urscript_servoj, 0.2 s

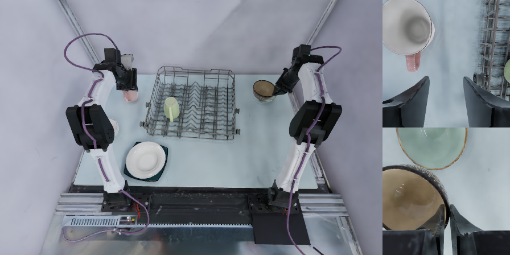R joints -11 127 124 -64 -3 25, 487 -376 159, 40 -2 -92, -54 -81 -22, 5. L joints 4 119 110 -45 5 6, 514 327 166, 59 -6 -81, -7 -100 2, 42. Camera -119 12 855, 51 2 -86, 1 -100 -2
servoj([-0.1947, 2.2095, 2.1653, -1.1240, -0.0602, 0.4387]) # right
rq_move(241) # right
servoj([0.0651, 2.0796, 1.9176, -0.7807, 0.0887, 0.1044]) # left
rq_move(126) # left

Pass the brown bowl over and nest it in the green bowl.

servoj([-0.2217, 2.2623, 2.2480, -1.1434, -0.0517, 0.4624]) # right
rq_move(255) # right
servoj([0.0909, 2.1597, 1.9831, -0.7527, 0.1145, 0.1397]) # left
